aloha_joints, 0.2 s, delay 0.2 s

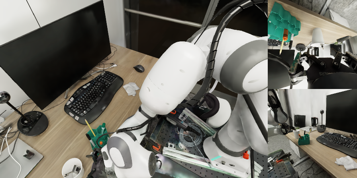R joints 17 30 26 -123 -145 146 145, 496 445 143, 73 38 -57, -46 89 0, 88. Camera 235 444 837, 36 -55 -76, -84 -54 0
[0.294, 0.532, 0.462, -2.149, -2.535, 2.557, 2.536, 1.00]

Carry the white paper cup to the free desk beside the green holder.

done
